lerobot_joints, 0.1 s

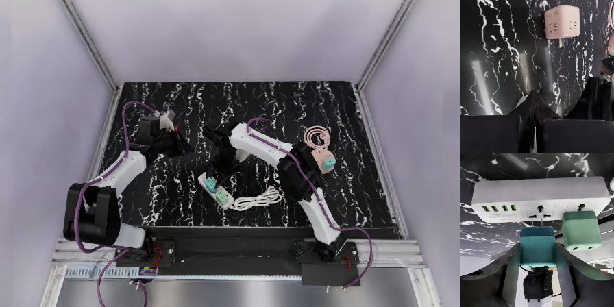R joints 49 128 111 -74 -17 95, 226 77 82, -22 18 -96, -72 -69 4, 41. L joints -8 82 48 -9 30 -26, 338 162 120, 56 -57 -60, -13 -77 62, 0. Camera -161 1 955, 50 2 -87, 1 -100 -2
{"right_j1.pos": 48.5, "right_j2.pos": 128.5, "right_j3.pos": 111.1, "right_j4.pos": -73.6, "right_j5.pos": -16.8, "right_j6.pos": 94.8, "right_grip.pos": 47, "left_j1.pos": -8.2, "left_j2.pos": 82.1, "left_j3.pos": 47.9, "left_j4.pos": -9.3, "left_j5.pos": 29.7, "left_j6.pos": -25.8, "left_grip.pos": 0}

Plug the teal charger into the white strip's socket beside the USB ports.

{"right_j1.pos": 48.7, "right_j2.pos": 126.1, "right_j3.pos": 107.6, "right_j4.pos": -71.1, "right_j5.pos": -16.4, "right_j6.pos": 95.1, "right_grip.pos": 29, "left_j1.pos": -8.2, "left_j2.pos": 82.1, "left_j3.pos": 47.9, "left_j4.pos": -9.3, "left_j5.pos": 29.7, "left_j6.pos": -25.8, "left_grip.pos": 0}
